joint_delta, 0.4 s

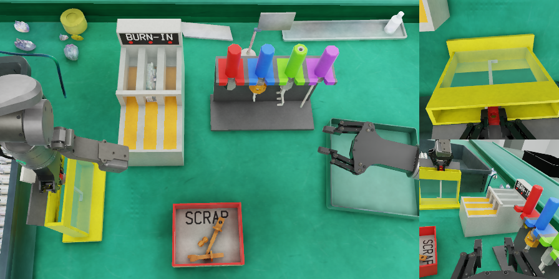R joints 10 72 -38 -91 52 -33 49, 383 -198 266, 32 94 -13, 93 -28 25, 30. L joints -109 58 128 -114 -20 53 -61, 350 288 183, 1 15 -99, -100 -3 -1, 14. Camera 155 24 838, 38 -3 -93, -2 -100 2

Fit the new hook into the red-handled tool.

R554475517513442470538501 L394521518464510508454486
